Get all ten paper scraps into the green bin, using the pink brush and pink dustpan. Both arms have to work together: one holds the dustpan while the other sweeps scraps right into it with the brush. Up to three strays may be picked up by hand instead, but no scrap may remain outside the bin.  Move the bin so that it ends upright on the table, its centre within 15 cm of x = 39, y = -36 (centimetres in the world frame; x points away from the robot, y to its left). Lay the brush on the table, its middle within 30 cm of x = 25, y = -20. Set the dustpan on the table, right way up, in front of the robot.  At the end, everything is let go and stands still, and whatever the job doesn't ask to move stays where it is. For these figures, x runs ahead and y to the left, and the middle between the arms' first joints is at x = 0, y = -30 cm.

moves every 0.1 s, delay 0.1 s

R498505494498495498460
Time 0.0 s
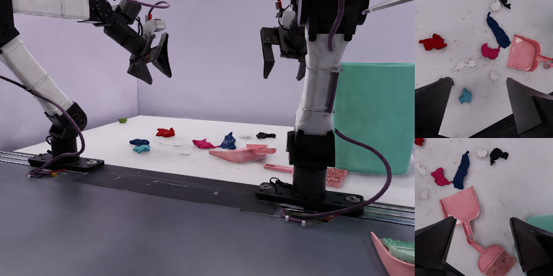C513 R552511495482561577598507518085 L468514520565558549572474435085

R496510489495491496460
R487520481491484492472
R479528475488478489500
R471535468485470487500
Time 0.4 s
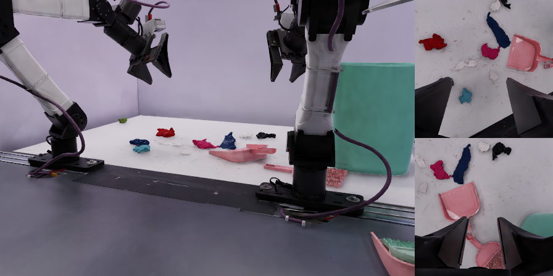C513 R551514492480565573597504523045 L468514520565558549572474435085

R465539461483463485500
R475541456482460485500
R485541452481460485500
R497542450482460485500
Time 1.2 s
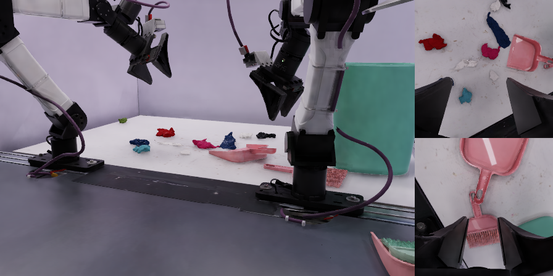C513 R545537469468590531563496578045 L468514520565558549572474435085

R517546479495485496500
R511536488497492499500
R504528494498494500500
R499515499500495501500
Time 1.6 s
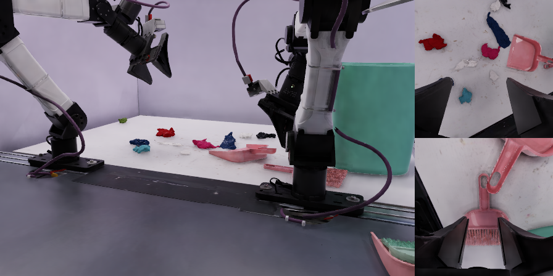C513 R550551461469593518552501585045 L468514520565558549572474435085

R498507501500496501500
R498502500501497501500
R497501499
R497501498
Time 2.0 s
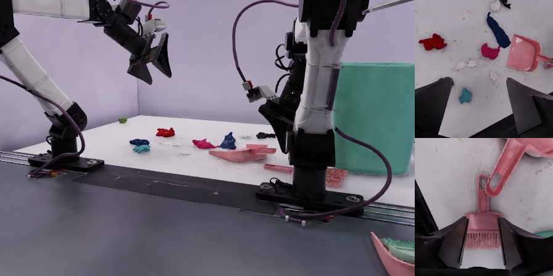C513 R550554462469593518551500586045 L468514520565558549572474435085

R497501497
R497501497
R498501497
R498500497
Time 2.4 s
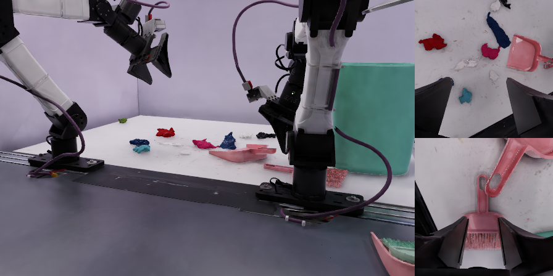C513 R550554462468593518550500587045 L468514520565558549572474435085

R498500498
R498500498
R499500498
hold
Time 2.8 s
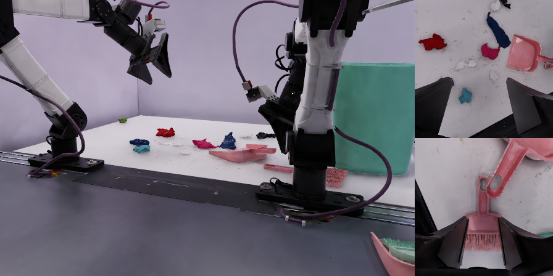C513 R550554462467593518549500587045 L468514520565558549572474435085

hold
hold
hold
hold
R501503502
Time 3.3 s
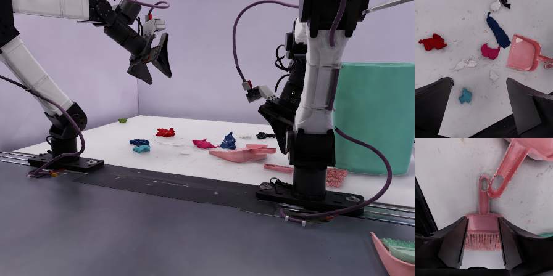C513 R550554461467593518549501587045 L468514520565558549572474435085

R501507504501500499500
R502516505
R503523508503500499500
R504526508503501499500
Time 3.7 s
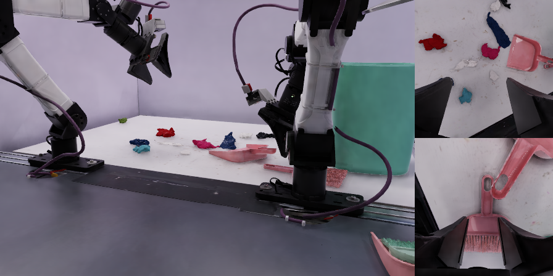C513 R550557460467593515549503587045 L468514520565558549572474435085

R504525509504501499500
R504519509504501499500
R504515509504500499500
R504509509504500499500
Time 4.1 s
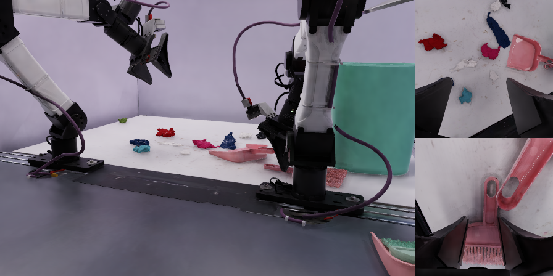C513 R550564459467593514549504587045 L468514520565558549572474435085

R503510507
R503509505
R503503507
R503501507
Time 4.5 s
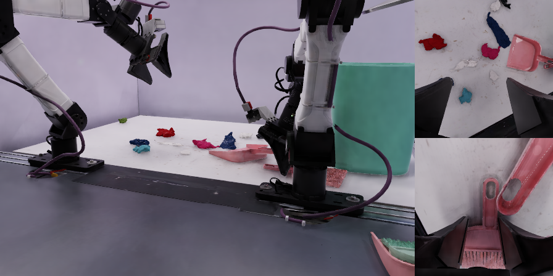C513 R550567459466593515549504587045 L468514520565558549572474435085

R503501507
R503501507
R503501507
R503501507
R503501505
R502501503
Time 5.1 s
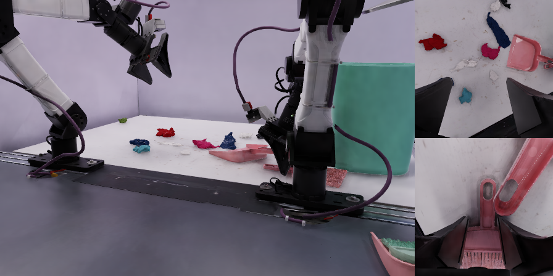C513 R550567460467593516549502587045 L468514520565558549572474435085

hold
hold
hold
R501501500499500499460 L500500500500500500461
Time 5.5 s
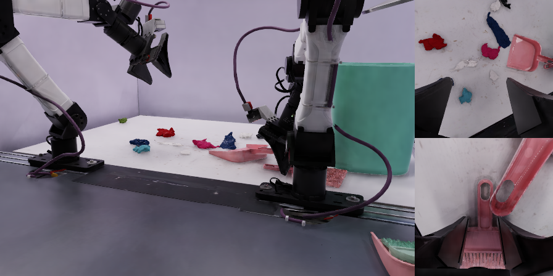C513 R550567461467593517549501587045 L468514520565558549572474435085

R501501499499500499460 L500500500500500500461
R500501498498500500468 L500500500500500500473
R500500497498500500479
R500500497498500500479
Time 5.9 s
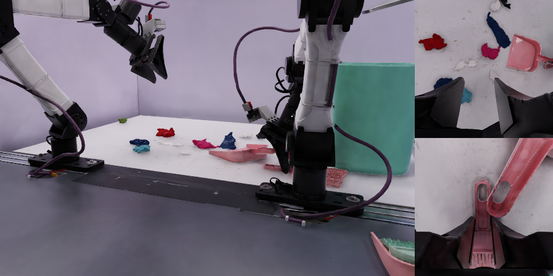C513 R550567462467593519549500587022 L468514520565558549572474435046

R500500497498500500479
R500500497
R500500497
R500500497
R500501497
R500501497
R499498492497500500490
R498496487496500500490
R496489477494501500490
R493483468493502500490
R490466470495503500490
R488453475496503500490
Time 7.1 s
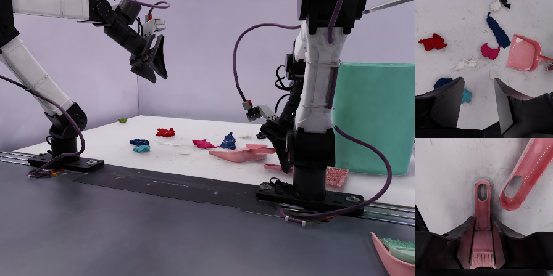C513 R550564457467593516549503587022 L468514520565558549572474435046

R481440504503504503490
R478433531510506506490
R470443556515506511490
R463455570519506516490
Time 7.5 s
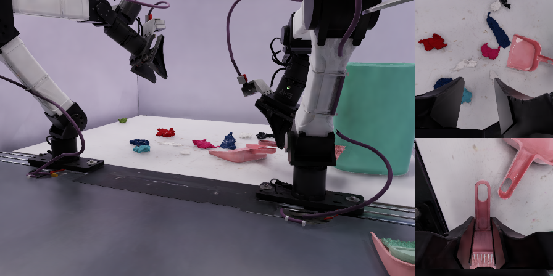C513 R545548460466591522551498586022 L468514520565558549572474435046

R459464577520505519490
R458464585524505520490 L501499500
R459457591527505521490 L508496502500501496500
R459452595530505521490 L515494504499501492500
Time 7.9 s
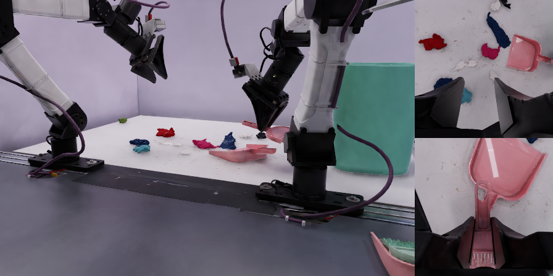C513 R536543479456583533555496583022 L468515520565558549572474435046

R460450595531504522490 L531490510497502484500
R460448594531504522490 L547486514495504476500
R460446592532504522490 L561486519493505470500
R459443591532503522490 L568485522492506466500
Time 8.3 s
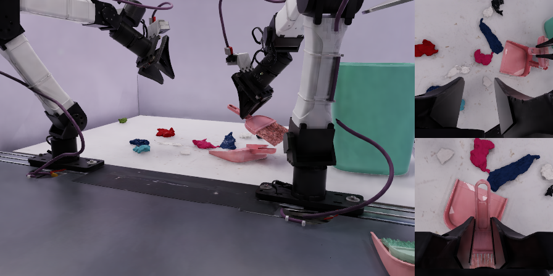C513 R527538502446568550561490579022 L475515523571554546568465436046

R461445583531502520490 L564486522492505468500
R464447576529502519490 L558486520493505470500
R471453559524501515490 L543486515495504477500
R476458544519500512490 L531488510497503482500
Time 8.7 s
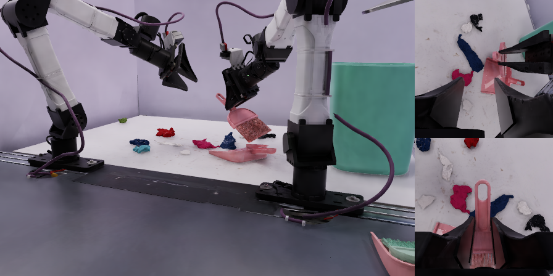C513 R518535523440550563566487574022 L492519530582542539557444440046

R482460529516499509490 L519486504499503487500
R486461519514498507490 L511486501501502491500
R488463514512498505490 L507488500501502493500
R488465511511498504490 L505490499501502495500
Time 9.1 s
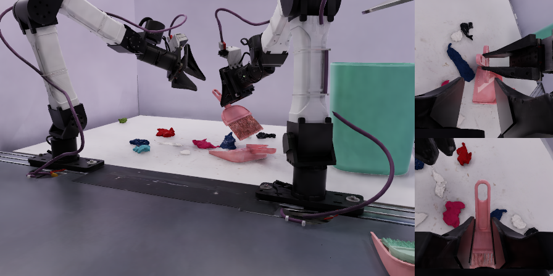C513 R515534529439543566568486572022 L497518532586535537551437441046

R489467510510498504490 L504492499501502496500
R489468510510498504490 L504493499501502496500
R491471509510498503490 L503494499501502497500
R494478506507499502490 L502496500
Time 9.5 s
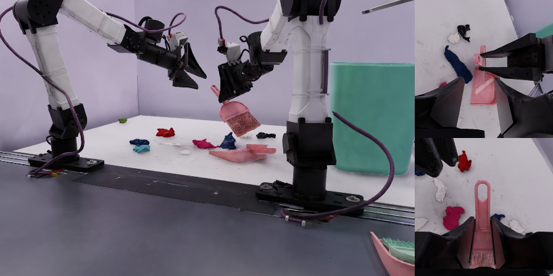C513 R514530531437539567568485572022 L498517532587532537549436441046

R497487502504500501490
R499493500
R501495499
R502496499
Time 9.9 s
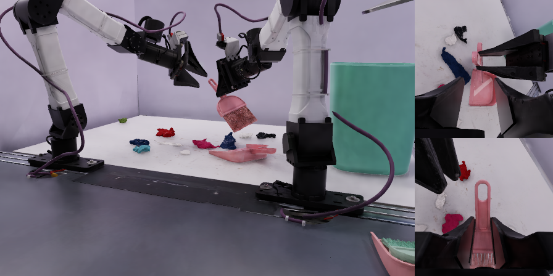C513 R512526532436535568567483572022 L498516531588531535547435440046

R502496499
R502497499
R501499499
hold
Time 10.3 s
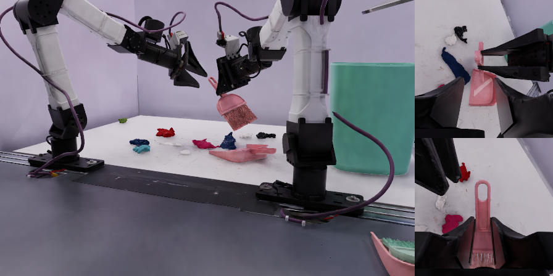C513 R512525532436534569567482572022 L498516531588531535547435440046

R501503500
R501503500
R501503500
R501503500
R501503500
R501503500
R501503500
R501503500 L503500502500499500500
R501503500 L507499505501498499500
R501502500 L514499509
L521497512502498498500
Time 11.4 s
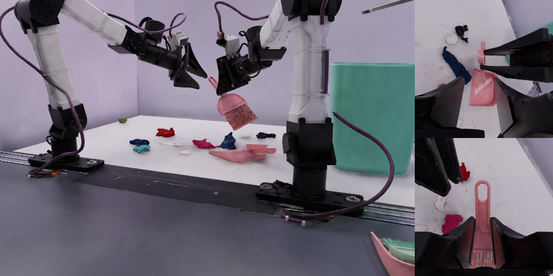C513 R512525532436534569568482571022 L498518532588532535548435441046

L526493514503498497500
L531488513504499495500
L530486511504500495500
L528486510504500495500
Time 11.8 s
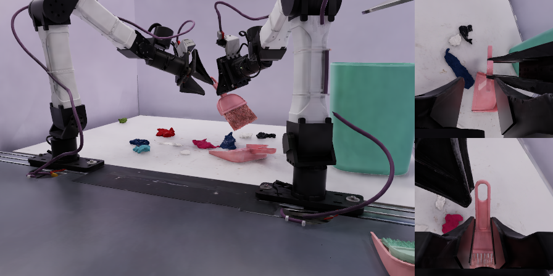C513 R512525532436534569568482571022 L503522535586535536550435443046

L522486508504500495500
L518485505504500496500
L513483503504500496500
L511482502504500495500
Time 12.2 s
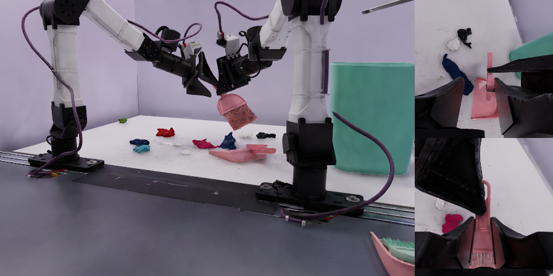C513 R512525532436534569568482571022 L508524538587535536550435443046

L509482501504500496500
L509484501504500496500
L508485501503500496500
L508485500503500496500
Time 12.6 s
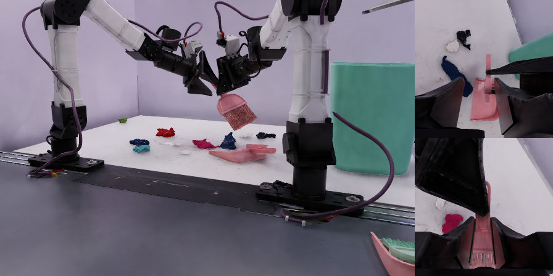C513 R512525532436534569568482571022 L509523538587534536550435442046

L507486501503500497500
L505489501502500497500
L502494501
hold
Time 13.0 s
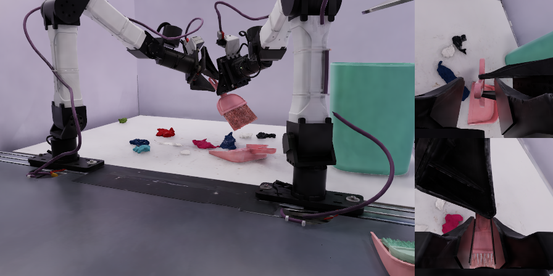C513 R512525532436534569568482571022 L511519538588530536547435440046

hold
L499503500
L499503500
L499502500
L499503500
L499502500
L499503500
L499503500
L499502499
L499503499500500501460
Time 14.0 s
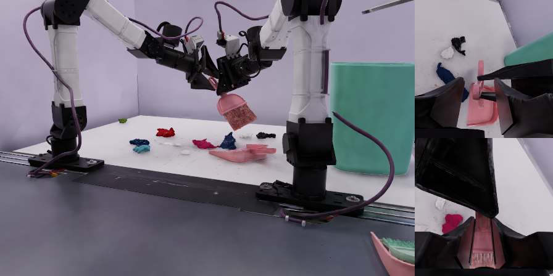C513 R512525532436534569568482571022 L511519538588529536547435440046

L499503499500500501460
L499503500500500501467
L499502499500500501493
L499502499500500501494
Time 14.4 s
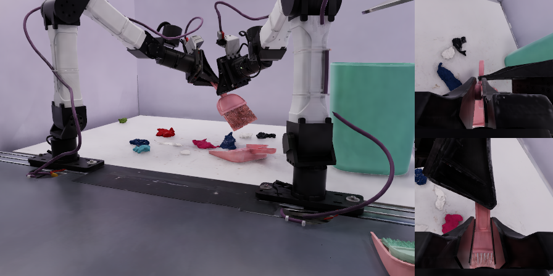C513 R512525532436534569568482571022 L511519539588530537547435440008

L500502499500500501494
L499502499
L499502499
L500502499
L500502499
L500502499
L500502499
L500502499
L500502499
L500502499
L500502499
L500502499
L500502499
L500502499
R500501500500499500537
R500501500500500500537
R500500498500499500534
R500500496
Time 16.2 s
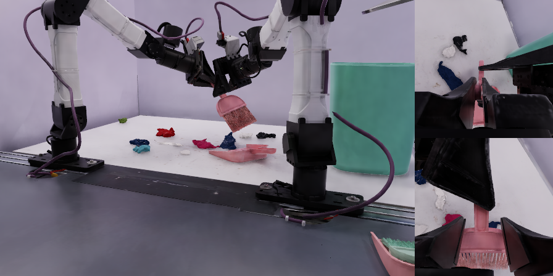C513 R512525532436534569568482572056 L511520538588531537548436440008

R508497488500500500500 L500497502
R514494480499501500500 L500497502
R521496460497504501500 L500497502
R528495444496508501500 L500497502
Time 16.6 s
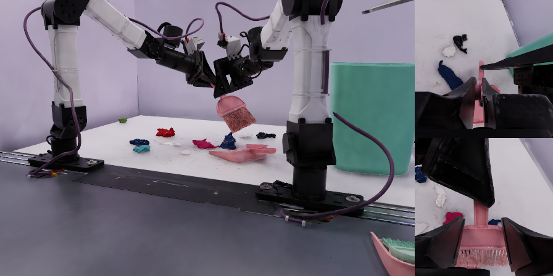C513 R514526530437535569568483571058 L511520538587532537548436440008

R528506428493510502500 L498499501501500500494
R527519422490511502500 L497501500502501502494
R526535418486512503500 L489500500506503508494
R526546417482512503500 L482499501511506514494
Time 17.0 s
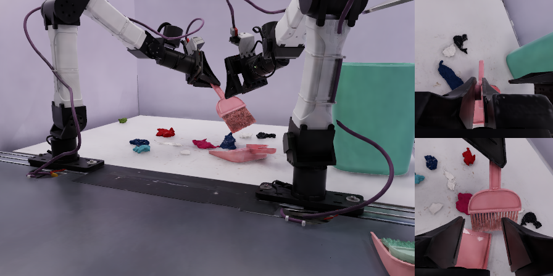C513 R522526509442537572573486566058 L511520538587532537549437440008

R525548415482507503500 L472491503518508520494
R524547414482502503500 L465476506525510522494
R528541428486497502500 L462462507531512522494
R527537440489492502500 L460459506533512523494
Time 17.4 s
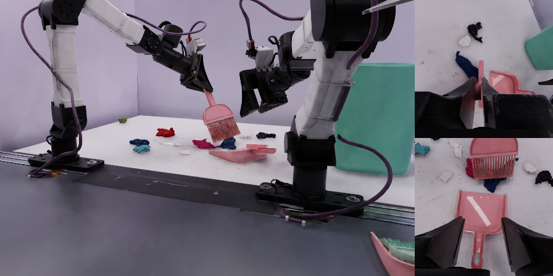C513 R533535486449544574580494559058 L504523538582545535555455429008

R521536461492493502500 L459469504534512525494
R510539473492494503500 L457480502533511527494
R496532480494493503500 L456490501533510528494
R491522485495493503500 L457491501533510528494
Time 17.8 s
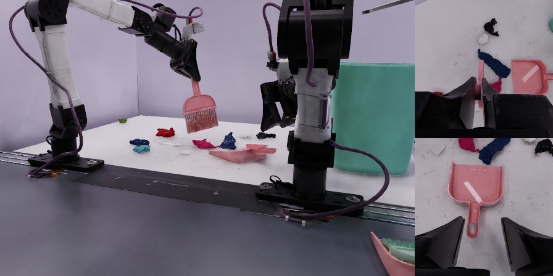C513 R544543477451548572582497558058 L494516539576551540551491414008

R492513489497495503500 L461498500532509524494
R493509491498496503500 L463509498529509522494
R493509491497497503500 L469520493520507518494
R493509491497497503500 L477520494513505513494
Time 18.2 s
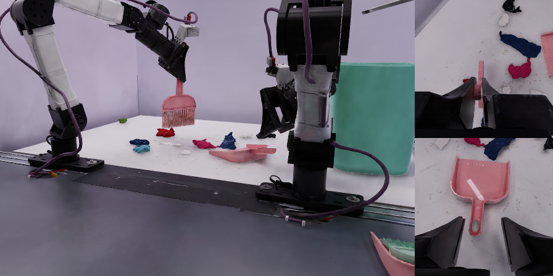C513 R543545476449549570580497560058 L483518538567556548541525412008

R493509491497498503500 L488506498509503507494
R493509491497498503500 L495496500507502502494
R494508492497498503500 L500488502506501499494
R495505494498498503500 L501487501505501498494
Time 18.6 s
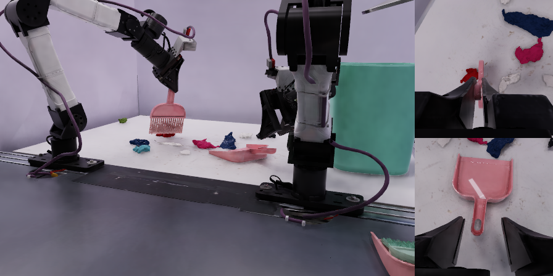C513 R542547475447550569579499561058 L478524537563561549535534413008

R497502497 L501488500504501497494
L501488500504501497494
L501489500503500497494
L501493500
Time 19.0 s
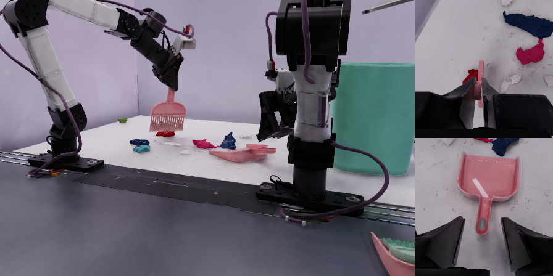C513 R541548474445549567578502562058 L478522537564559550534536413008

L501498500
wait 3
R501501504501501499500
R502503508503502498500
R501509513504502498500
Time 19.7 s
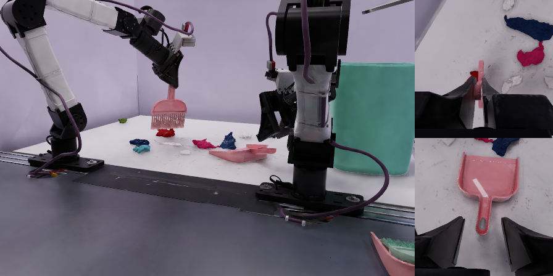C513 R541548474445549567578502562058 L479521537565557551535537414008

R501513518505503498500
R499519518503502498500
R498522516503502498500
R500518513503502497500
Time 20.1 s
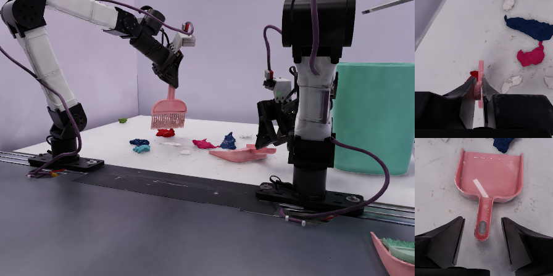C513 R540555475444549567578503563058 L479521537565557551535537414008

R501514511503502497500
R503507510503502497500
R503504509503502498500
R503502507502502498500
